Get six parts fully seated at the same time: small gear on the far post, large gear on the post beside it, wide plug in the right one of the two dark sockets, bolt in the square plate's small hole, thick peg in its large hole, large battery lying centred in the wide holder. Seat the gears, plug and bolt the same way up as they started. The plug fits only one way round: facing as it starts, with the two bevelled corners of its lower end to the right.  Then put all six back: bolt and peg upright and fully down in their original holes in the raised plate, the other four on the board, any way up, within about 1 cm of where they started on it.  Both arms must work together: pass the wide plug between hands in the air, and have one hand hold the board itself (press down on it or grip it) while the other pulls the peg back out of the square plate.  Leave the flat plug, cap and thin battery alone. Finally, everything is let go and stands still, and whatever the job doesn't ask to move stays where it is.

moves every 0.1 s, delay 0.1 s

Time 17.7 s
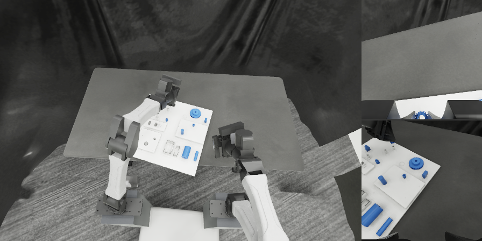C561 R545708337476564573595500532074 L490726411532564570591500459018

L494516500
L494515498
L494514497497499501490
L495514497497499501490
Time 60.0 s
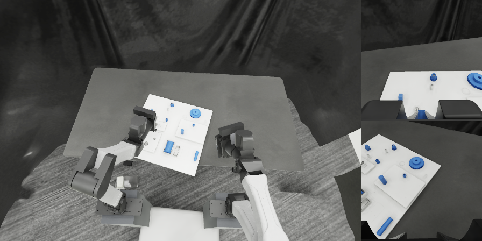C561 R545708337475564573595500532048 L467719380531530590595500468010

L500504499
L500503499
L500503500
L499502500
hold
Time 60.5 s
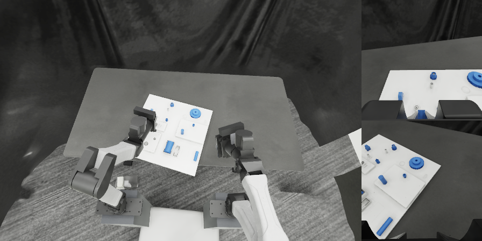C561 R545708337475564573595500532048 L467720380531531590595500468010

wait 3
L499502499497500500491
L499504499493500499491
L497508498486500497491
L496509499481500496491
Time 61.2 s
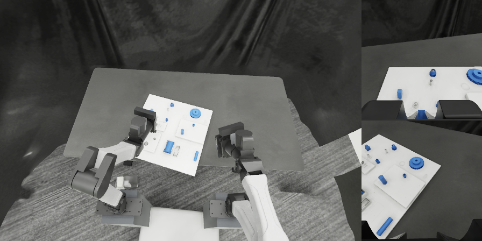C561 R545708337475564573595500532048 L467722379531535588594499467010

L494508500478500494491
L496510497476500494491
L498512493480501495491
L500516490482501497491
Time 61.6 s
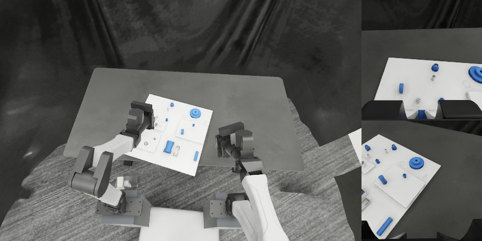C561 R545708337475564573595500532048 L465723380532548582594488470010

L501517489484501497491
L501511493488500498491
L503505498493500498491
L504502500497500499491
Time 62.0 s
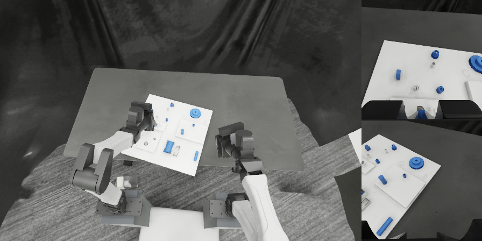C561 R545708337475564573595500532048 L465729377534559573594481471010

L506502501
L506500502
L504498503
L504497503
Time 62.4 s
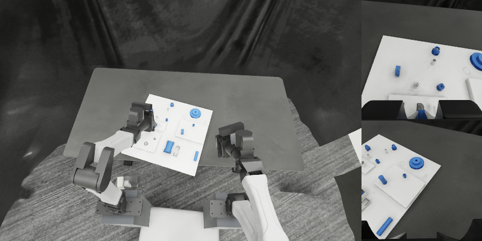C561 R545708337475564573595500532048 L466730376535560572594480472010

L503496503
L503496503
L503496504
L503496504
L502496504
L501496504
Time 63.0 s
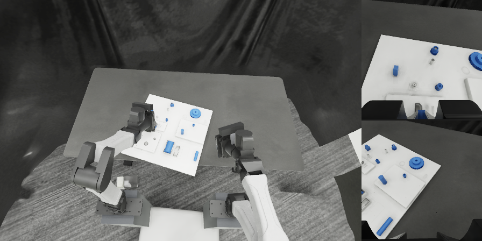C561 R545708337475564573595500532048 L467730376535560572594480471010

L500497503
L499498502
hold
hold
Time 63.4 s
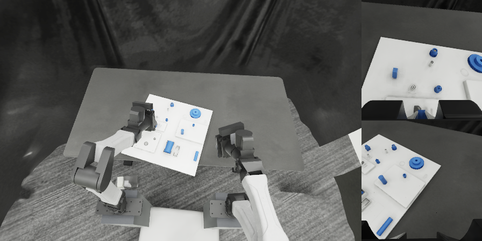C561 R545708337475564573595500532048 L467729377535560572594480471010

hold
L498503501
L498506501
L497509501
L496511501
L495511501500499500491
L495511500
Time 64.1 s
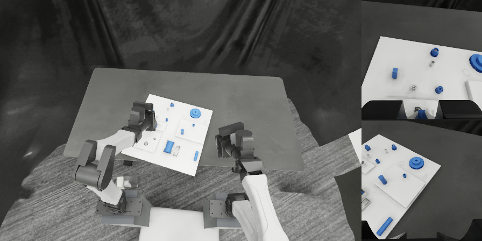C561 R545708337475564573595500532048 L467731378535560572594480471010

L493509501
L492510500
L492510500
L493509500
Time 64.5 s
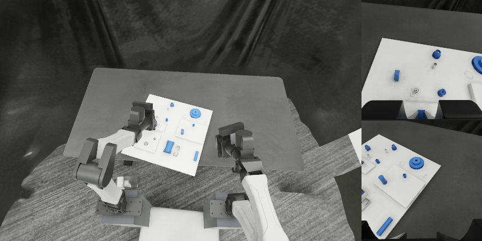C561 R545708337475564573595500532048 L466732379535559573594480472010

L496507501
L497507501
L498507502
L499507501
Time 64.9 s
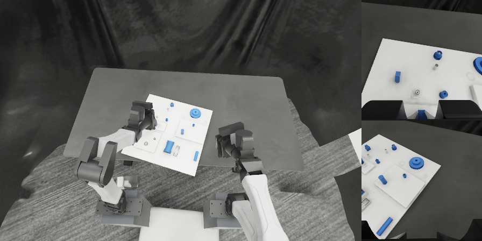C561 R545708337475564573595500532048 L466732380535558573594479472010

L498506499502501502491
L498505498505501503491
L497505498508501503491
L497504498511500504491
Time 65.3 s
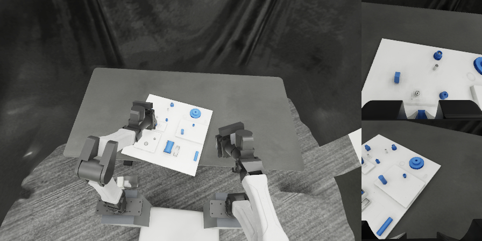C561 R545708337475564573595500532048 L467733381535557574594479472010

L497504497512500505491
L497504497512499506491
L497504496512499506491
L497503496512499507491
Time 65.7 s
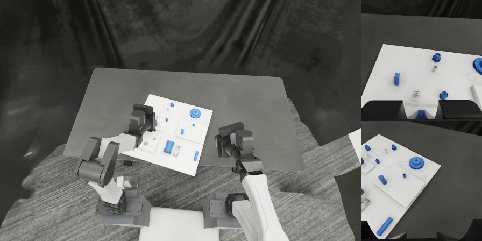C561 R545708337475564573595500532048 L467733380534550580594485470010

L497503496512500506491
L497503496512500506491
L496503496512500505491
L497502496512500505491
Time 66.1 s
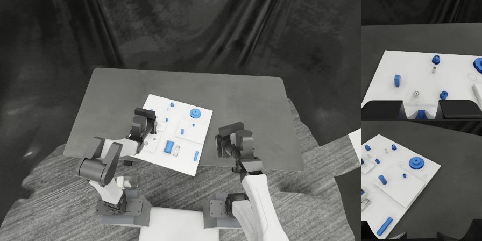C561 R545708337475564573595500532048 L467733380531542585595493469010

L498502497509500504491
L500502498507500504491
L499501498505500503491
L499501498503500502491
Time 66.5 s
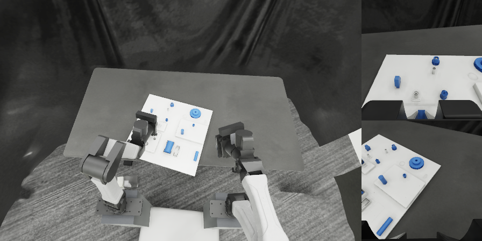C561 R545708337475564573595500532048 L467734379530536588595498469010

L499501498
L499501498
L499501498
L499501498
